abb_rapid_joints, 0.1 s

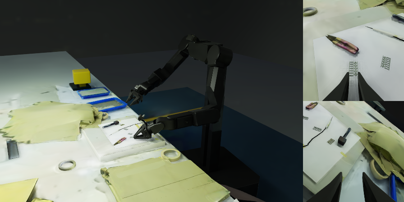R joints -27 34 52 -96 -17 -7 30, 501 -115 126, 81 39 -44, 57 -72 41, 34. L joints 19 -17 -5 69 16 -21 -27, 565 238 47, 82 -30 -50, -34 -94 -1, 14. Camera 1006 1677 819, -33 -88 -34, -94 35 0
T_ROB_R: MoveAbsJ [-27.1,33.5,52.3,-96.0,-17.5,-7.0,29.7], vmax, fine, tool0;
T_ROB_R: g_MoveTo 34.4;
T_ROB_L: MoveAbsJ [18.5,-16.5,-4.6,69.1,15.8,-21.3,-26.9], vmax, fine, tool0;
T_ROB_L: g_MoveTo 14.5;

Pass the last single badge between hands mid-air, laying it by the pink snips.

T_ROB_R: g_MoveTo 34.6;
T_ROB_L: MoveAbsJ [18.9,-16.4,-5.1,68.8,15.4,-21.6,-26.4], vmax, fine, tool0;
T_ROB_L: g_MoveTo 8.3;
